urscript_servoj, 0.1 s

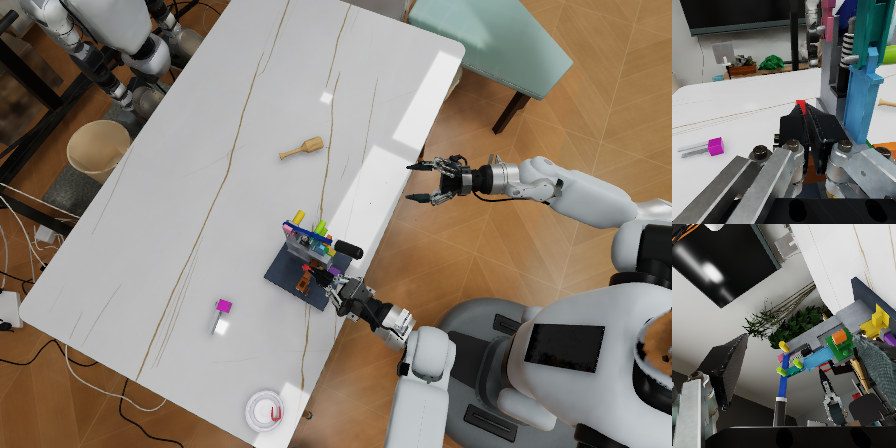R joints -95 56 55 129 166 -8 21, 464 -245 158, 90 43 -5, -26 45 -85, 85. L joints -14 -45 66 -124 -74 -2 -72, 579 52 186, 98 -17 -11, -18 -98 -10, 8. Camera 450 205 1100, 13 -28 -95, -91 -41 0
servoj([-1.6560, 0.9822, 0.9674, 2.2549, 2.9005, -0.1339, 0.3707]) # right
rq_move(42) # right
servoj([-0.2363, -0.7940, 1.1518, -2.1661, -1.2841, -0.0269, -1.2588]) # left
rq_move(236) # left

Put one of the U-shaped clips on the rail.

rq_move(41) # right
servoj([-0.1169, -0.9442, 1.1907, -2.0556, -1.0721, -0.1857, -1.4272]) # left
rq_move(255) # left
